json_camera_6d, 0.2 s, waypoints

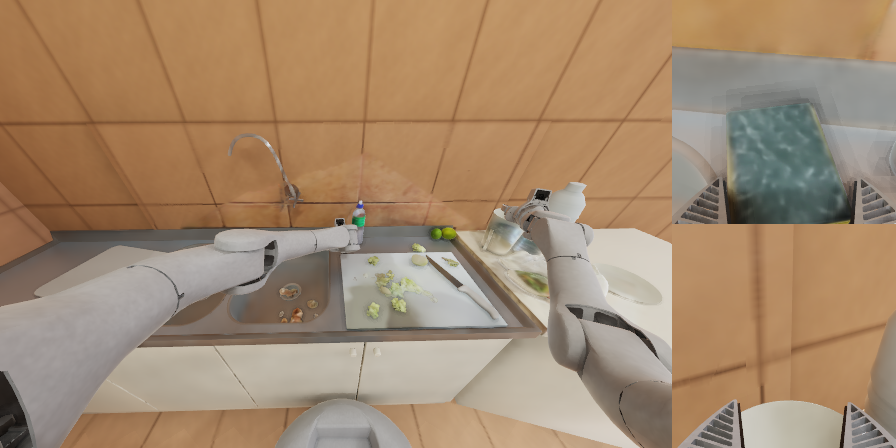R 753 -62 786, 54 -20 82, 83 30 -47, 71. L 5 105 934, -10 18 98, 99 -8 12, 85. Base. Camera 611, 0 -84 -54
{"right": {"position": [0.753, -0.062, 0.786], "rotation": [0.146, -0.933, -0.328, 0.829, 0.296, -0.474], "gripper": 0.071}, "left": {"position": [0.005, 0.105, 0.934], "rotation": [-0.103, -0.980, 0.170, 0.990, -0.083, 0.117], "gripper": 0.085}, "base": [0.000, 0.000, 0.000]}

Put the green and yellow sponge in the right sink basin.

{"right": {"position": [0.753, -0.062, 0.786], "rotation": [0.147, -0.934, -0.327, 0.829, 0.297, -0.475], "gripper": 0.073}, "left": {"position": [0.004, 0.106, 0.933], "rotation": [-0.099, -0.980, 0.170, 0.989, -0.078, 0.122], "gripper": 0.077}, "base": [0.000, 0.000, 0.000]}
